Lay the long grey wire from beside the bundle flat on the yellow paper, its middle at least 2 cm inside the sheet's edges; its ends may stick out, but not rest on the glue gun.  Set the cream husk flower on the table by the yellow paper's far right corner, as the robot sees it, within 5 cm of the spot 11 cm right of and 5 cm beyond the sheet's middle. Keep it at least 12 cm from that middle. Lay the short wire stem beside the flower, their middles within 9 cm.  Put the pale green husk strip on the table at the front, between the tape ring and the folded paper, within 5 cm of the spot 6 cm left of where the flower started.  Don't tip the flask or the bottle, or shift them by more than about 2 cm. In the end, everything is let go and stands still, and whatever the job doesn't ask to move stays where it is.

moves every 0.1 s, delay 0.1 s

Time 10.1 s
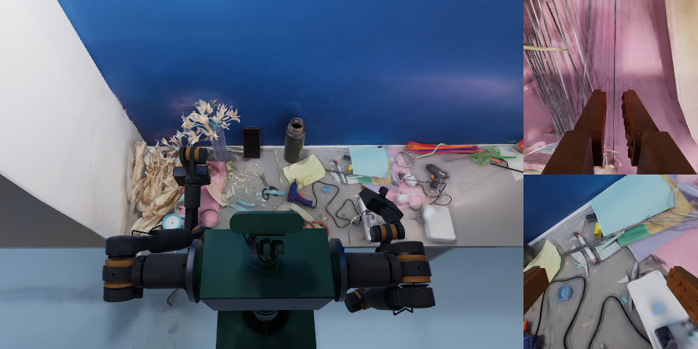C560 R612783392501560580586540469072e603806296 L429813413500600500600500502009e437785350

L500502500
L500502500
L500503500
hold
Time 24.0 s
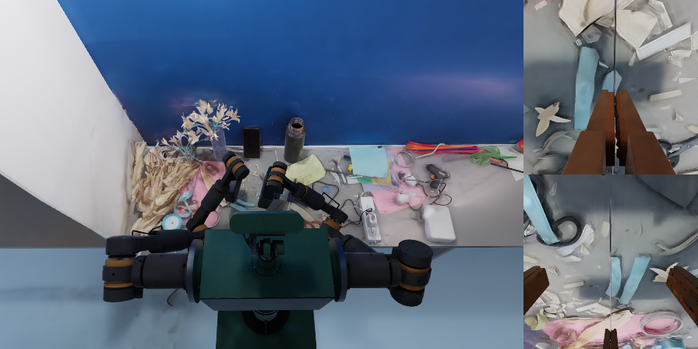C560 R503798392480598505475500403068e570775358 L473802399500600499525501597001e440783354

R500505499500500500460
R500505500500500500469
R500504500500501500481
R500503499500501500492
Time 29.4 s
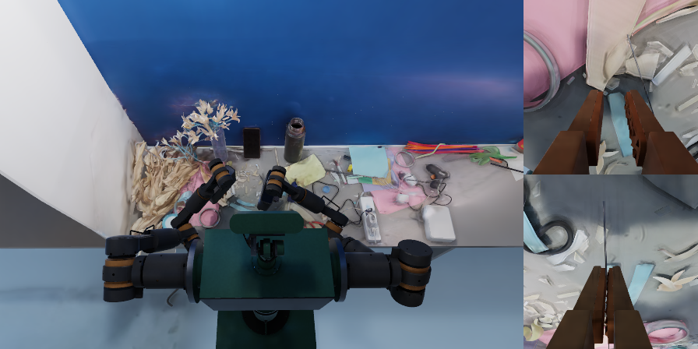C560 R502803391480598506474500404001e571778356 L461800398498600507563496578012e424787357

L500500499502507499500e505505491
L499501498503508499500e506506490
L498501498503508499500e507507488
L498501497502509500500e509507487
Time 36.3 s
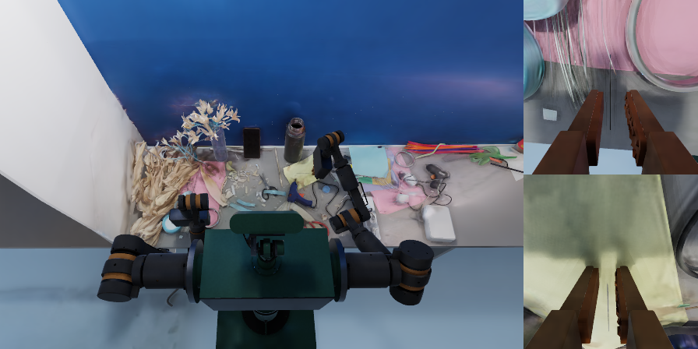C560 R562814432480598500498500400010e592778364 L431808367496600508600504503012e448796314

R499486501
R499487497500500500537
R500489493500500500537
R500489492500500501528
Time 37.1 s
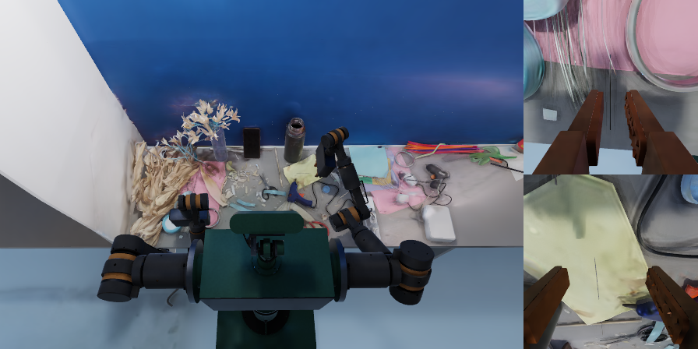C560 R563804428480598501497500400047e592777365 L431808367496600508600504503012e448796314

R500493495
R500498499
hold
hold
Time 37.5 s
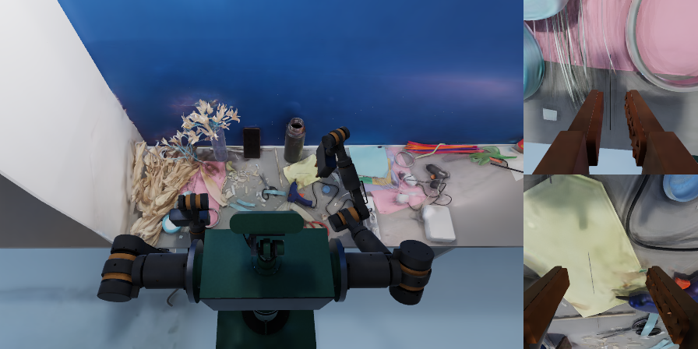C560 R563801426480598501497500400047e591777365 L431808367496600508600504503012e448796314

hold
L499502497
L499505494
L500506494
L500505494
L499504495e507498489
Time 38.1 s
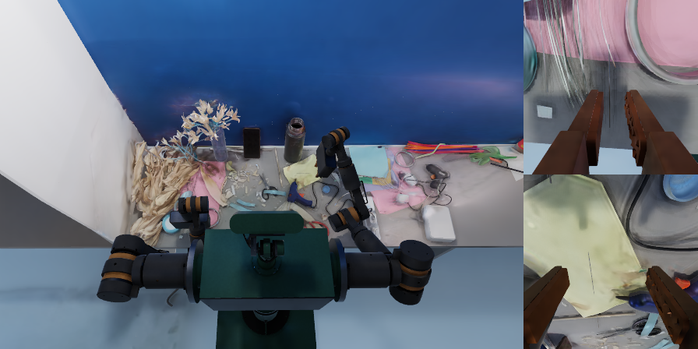C560 R563801426480598501497500400047e591777365 L431810365496600508600504502012e448796311

L499504495e508497490
L501504495
L500504496
L499503496
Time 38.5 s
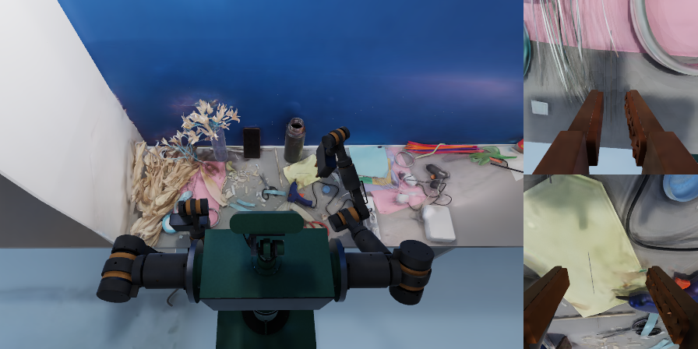C560 R563801426480598501497500400047e591777365 L431811363496600508600504502012e450796307

L499503497
L500502498
L500502497
L500502498e505498494
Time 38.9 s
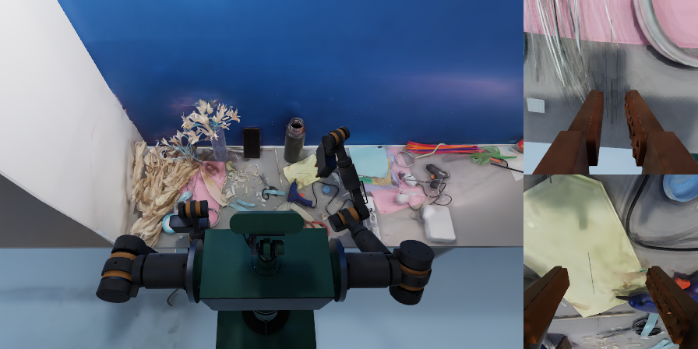C560 R563801426480598501497500400047e591777365 L431812362496600508600504502012e449796305

L500502498e505497495
L501502498
L500502499
L500502499
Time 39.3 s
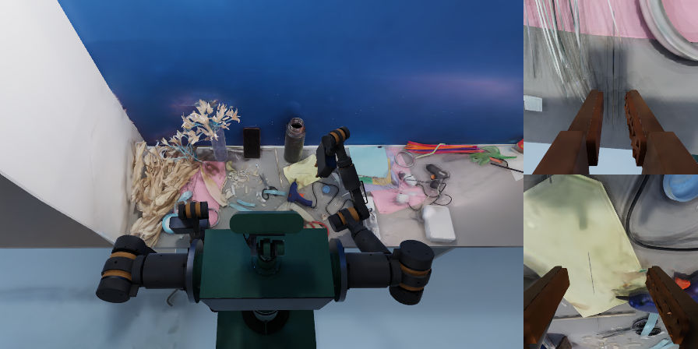C560 R563801426480598501497500400047e591777365 L431813361495600508600504502012e450796303

L500502499
L500502499
L500502499
L500502499
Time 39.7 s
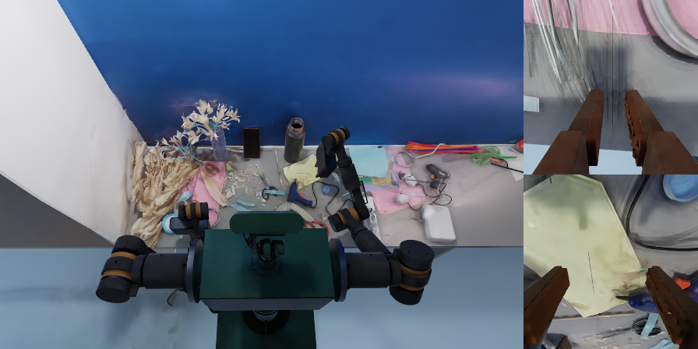C560 R563801426480598501497500400047e591777365 L431814361496600508600504502012e450796302

L499502499
L500503499
L500502500
hold
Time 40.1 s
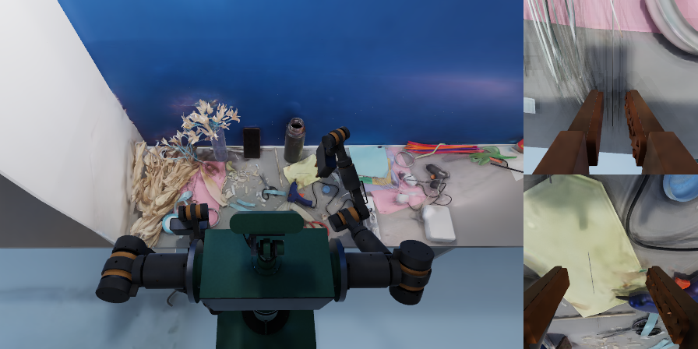C560 R563801426480598501497500400047e591777365 L431815360496600508600504502012e450796301

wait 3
L500501500
L500502500
L500502500
L500503499
L500503499
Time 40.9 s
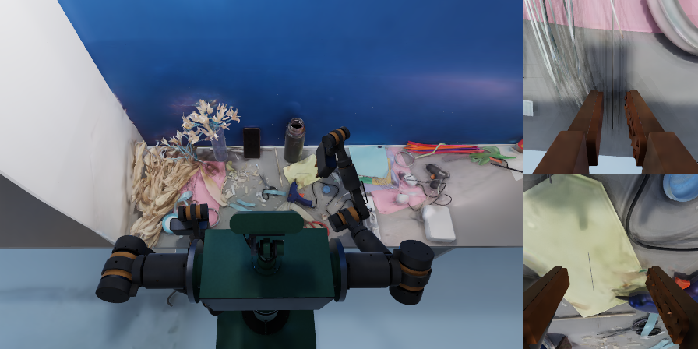C560 R563801426480598501497500400047e591777365 L431816360496600509600504502012e450796300

L500502500
hold
hold
hold
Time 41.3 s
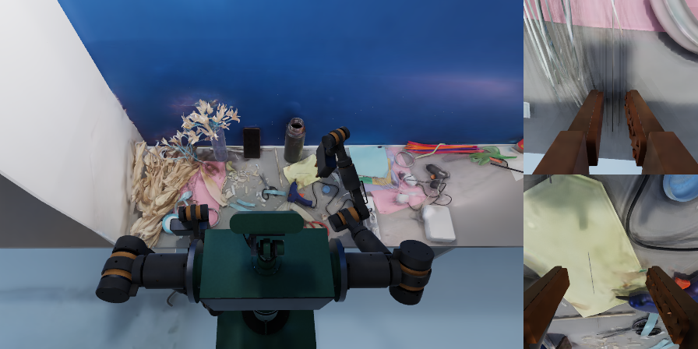C560 R563801426480598501497500400047e591777365 L431816360496600508600504502012e450796299

hold
L500501500
L500502500
hold
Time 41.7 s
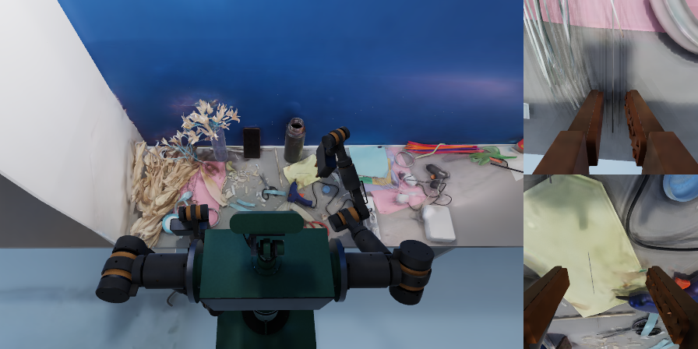C560 R563801426480598501497500400047e591777365 L431817361496600509600504502012e450796299

hold
hold
hold
L500501500
L500502500
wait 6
L500501500500500500487
L500501500500500500487
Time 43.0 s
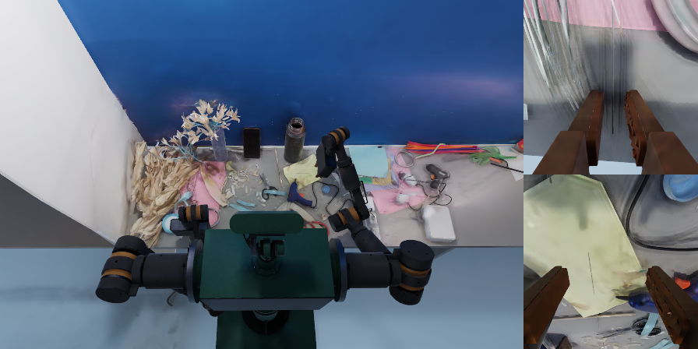C560 R563801426480598501497500400047e591777365 L431817360496600509600504502008e450796299

L500501500
L500499499
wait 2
L500498497
L500495493
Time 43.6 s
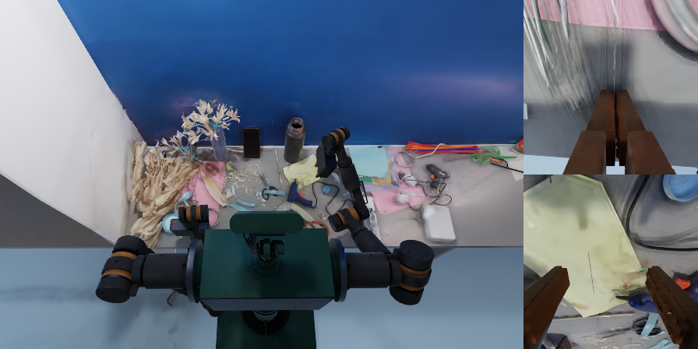C560 R563801426480598501497500400047e591777365 L431817360496600509600504502000e450796299

L502491495
L503489499
L505489503
L508489505
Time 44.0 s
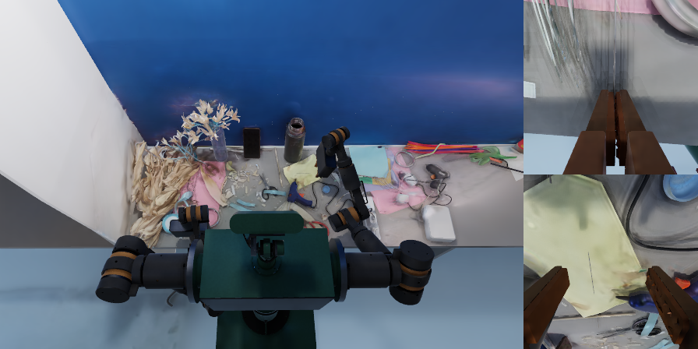C560 R563801426480598501497500400047e591777365 L431813358495600508600504503000e450796300

L509490505
L509490505
L507491504e513491506
L503495502e510493502
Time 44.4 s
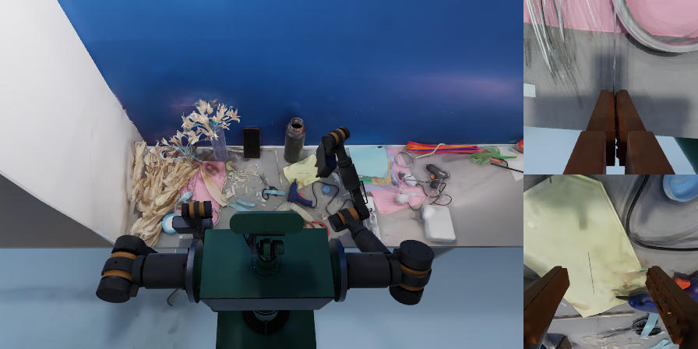C560 R563801426480598501497500400047e591777365 L435809360495600508600504502000e453794304

hold
hold
hold
L502500501e500500500
L507499506501500499500e497502503
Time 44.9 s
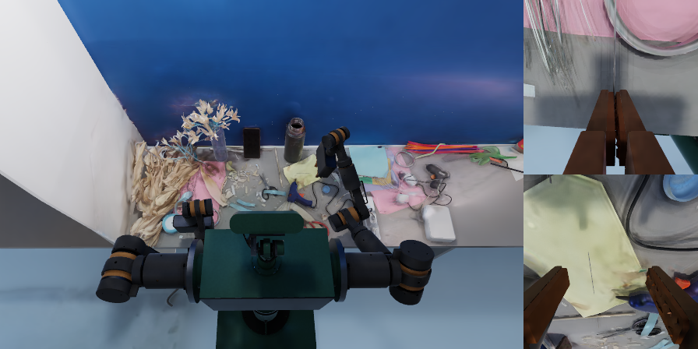C560 R563801426480598501497500400047e591777365 L436808361496600508600504502000e455793305

L513498511503500498500e494504506
L518497515504500497500e491505509
L522497517503501497500e489506513
L525496517503501497500e487506516
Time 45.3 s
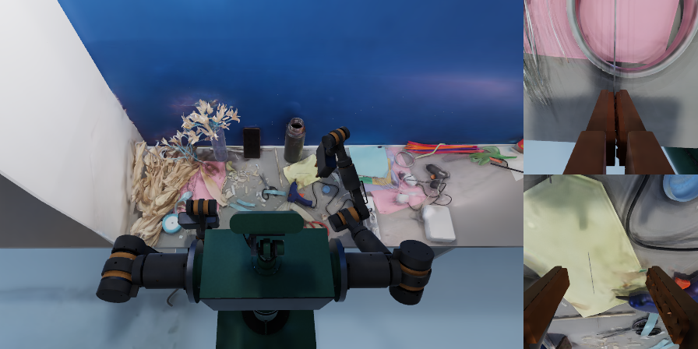C560 R563801426480598501497500400047e591777365 L442807366500599512600500503000e453794308

L527497515502501498500e485507517
L527498511501501499500e484506518
L525499508500501499500e483506518
L522502505e483505519
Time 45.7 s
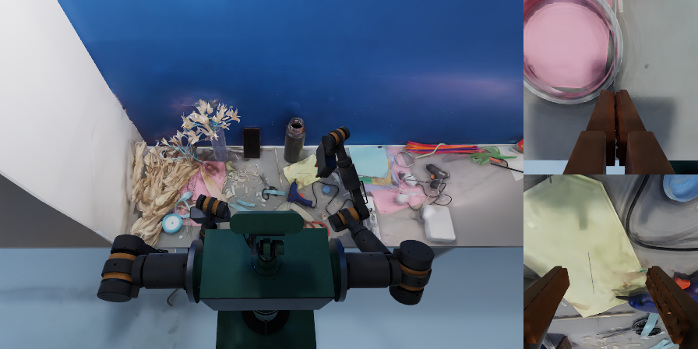C560 R563801426480598501497500400047e591777365 L455807371504599514600496502000e446797315

L518503502498500501500e484504518
L514504499497500502500e486502518
L511504499498500503500e487502516
L507504498498499503500e489501512
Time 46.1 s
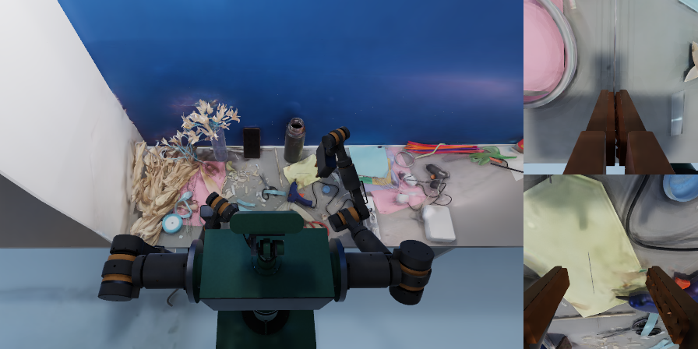C560 R563801426480598501497500400047e591777365 L463808371503599510600497502000e440799322

L504504498499499502500e492501509
L502502498499500502500e495501505
L500501499e498500503
hold
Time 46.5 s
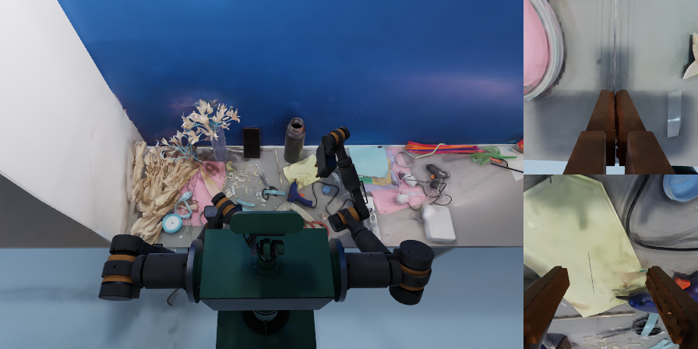C560 R563801426480598501497500400047e591777365 L465810370499600508600500502000e437799326

hold
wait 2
L501506500e496503496
L502519501e490507490
L502521500e489507488
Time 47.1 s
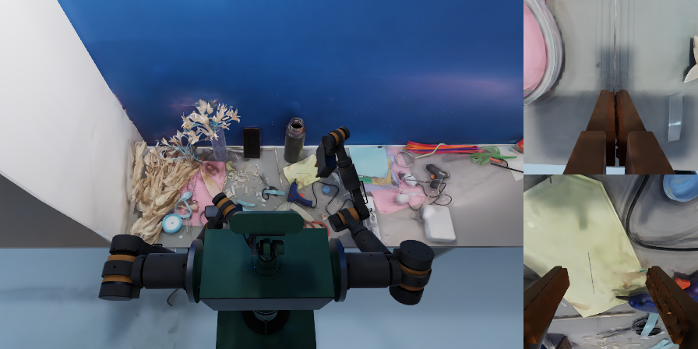C560 R563801426480598501497500400047e591777365 L465812371499600509600500502000e436799326

L500511498e494504493
L499502499
hold
hold
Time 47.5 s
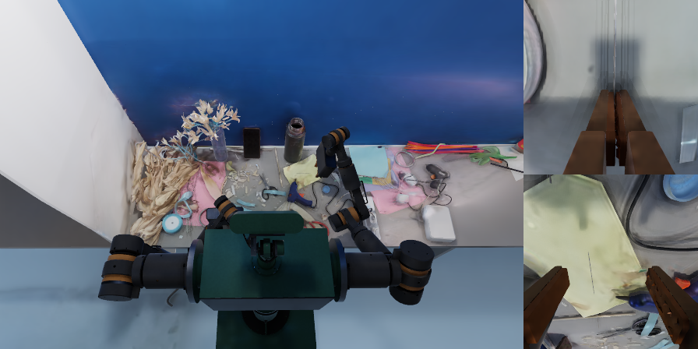C560 R563801426480598501497500400047e591777365 L465816371499600508600501502000e433801323

hold
L500500500500500500514
L500500500500500500509
hold
hold
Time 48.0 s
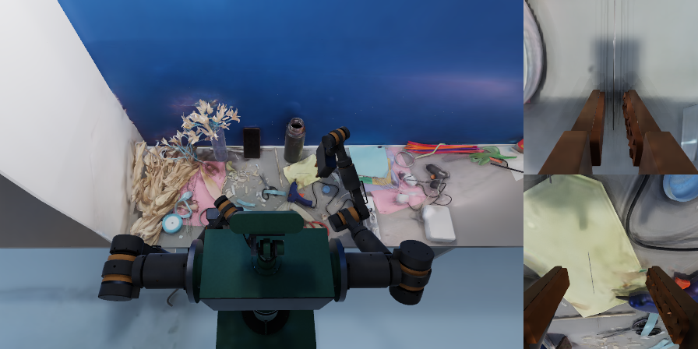C560 R563801426480598501497500400047e591777365 L465816371499600508600501502009e433801323

hold
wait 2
L500494500
L500488500
L501490501
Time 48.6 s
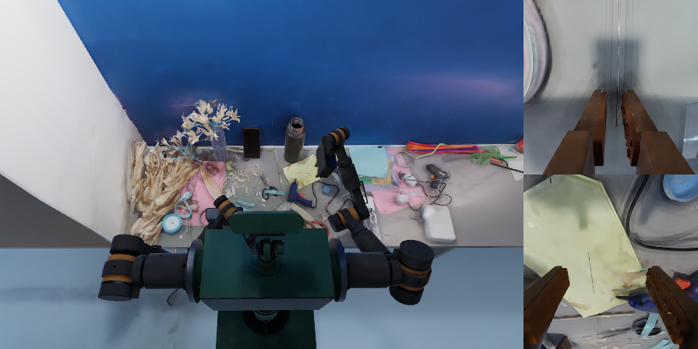C560 R563801426480598501497500400047e591777365 L465815370498600508600501502008e434801324

L500491503501500499531e512496499
L498488503500500500531e514494500
L499487502499499500522
L498487504500500499511
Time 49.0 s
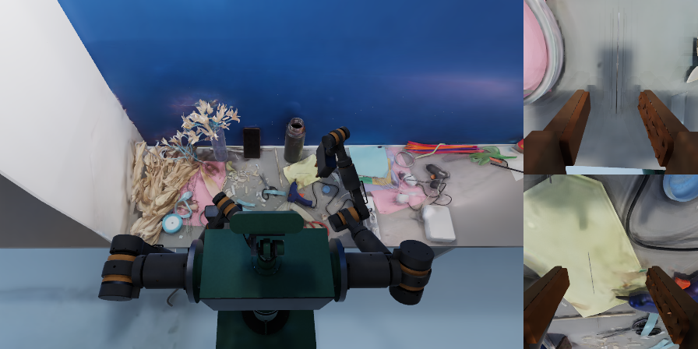C560 R563801426480598501497500400047e591777365 L464810371499600508600501503034e439799325

L498489504
L500495502
Le505499497
Le505499496
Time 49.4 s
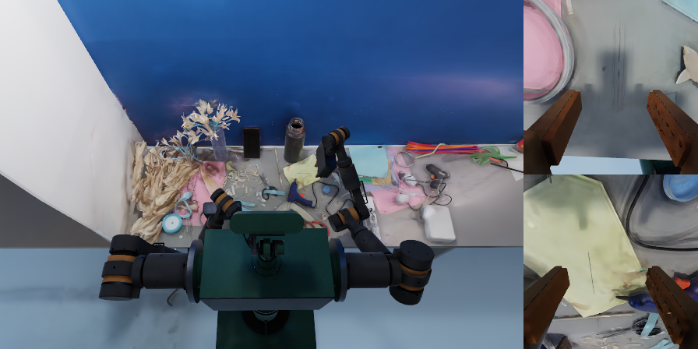C560 R563801426480598501497500400047e591777365 L464806372499600508600500503039e440797327

hold
hold
hold
L501499504501500501500e498500504
L504498515503502501500e493498514
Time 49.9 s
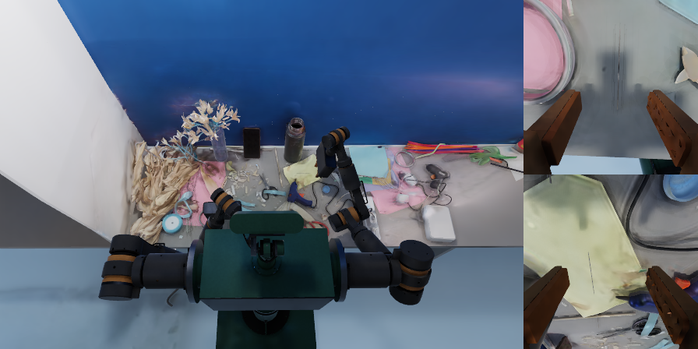C560 R563801426480598501497500400047e591777365 L464806372499600508600500502039e441796328

L507497529506504501500e486496526
L509495540508504502500e479493538
L509493547508504502500e474487548
L507491551507504502500e471480553
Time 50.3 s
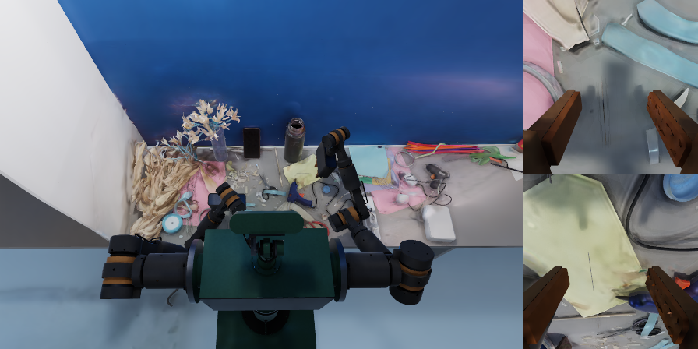C560 R563801426480598501497500400047e591777365 L468805386499599517600502497039e434794340

L503489552505502502500e469473555
L498487551504499501500e469468554
L494484549503497501500e469464550
L491483542501495500500e472463542
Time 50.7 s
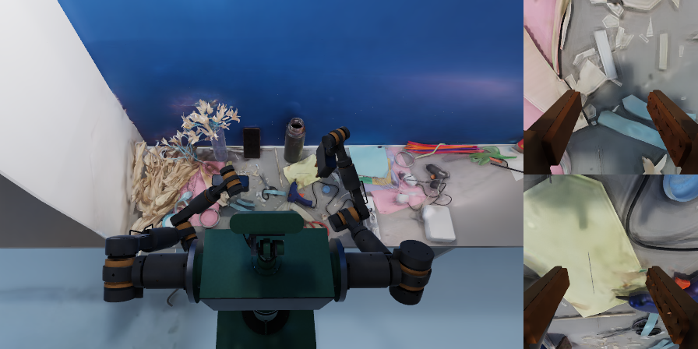C560 R563801426480598501497500400047e591777365 L470801407498597522600503495039e422783362

L490483535500494499500e476466534
L491485527500495499500e482473524
L494490516501497500500e489483514
L497496506e496494505
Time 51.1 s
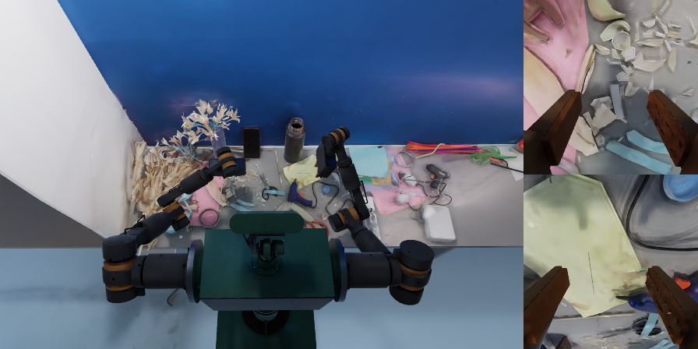C560 R563801426480598501497500400047e591777365 L467795420498597522600501502039e413771375

hold
hold
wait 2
L487495496499498499500e486497503
L458483486498494498500e455489508
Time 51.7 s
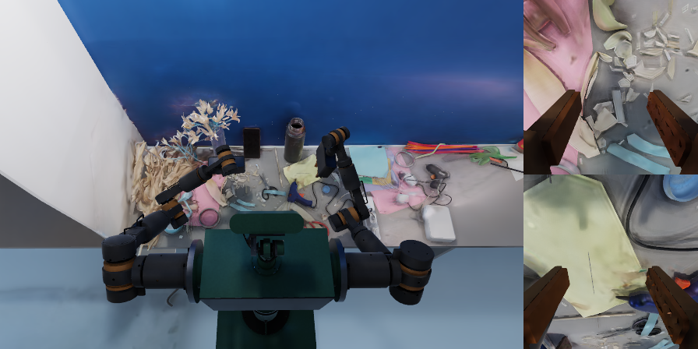C560 R563801426480598501497500400047e591777365 L466794420498597522600501504039e409768377

L436474478499491499500e433481509
L446478481500493501500e445481505
L475490493e476491502
L494498500
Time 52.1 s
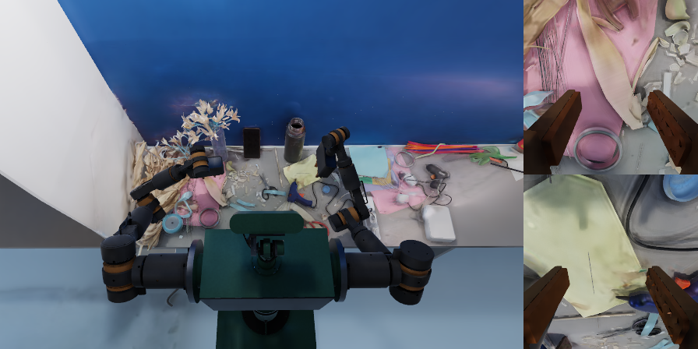C560 R563801426480598501497500400047e591777365 L445786413497598520599500514039e390763379

hold
hold
hold
R495500499501498499500e498500499
R484500496502492498500e494499499
